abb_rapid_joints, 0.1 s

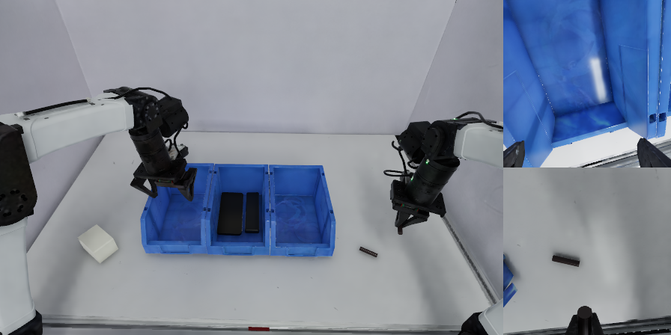R joints 10 90 68 -67 -5 27, 271 -339 124, 0 9 -100, -30 -95 -9, 9. L joints -30 111 99 -73 6 -18, 328 191 147, 1 -12 -99, -21 -97 12, 93. Camera -179 -6 675, 76 1 -66, 2 -100 0
T_ROB_R: MoveAbsJ [9.6,90.5,68.3,-66.7,-5.2,26.8], vmax, fine, tool0;
T_ROB_R: g_MoveTo 9.1;
T_ROB_L: MoveAbsJ [-29.9,111.5,98.6,-72.7,6.1,-18.0], vmax, fine, tool0;
T_ROB_L: g_MoveTo 92.5;

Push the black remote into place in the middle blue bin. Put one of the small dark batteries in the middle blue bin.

T_ROB_R: MoveAbsJ [15.8,90.5,75.6,-71.6,-7.5,32.2], vmax, fine, tool0;
T_ROB_R: g_MoveTo 0.0;
T_ROB_L: MoveAbsJ [-25.7,107.2,96.8,-78.8,4.4,-7.9], vmax, fine, tool0;
T_ROB_L: g_MoveTo 93.1;
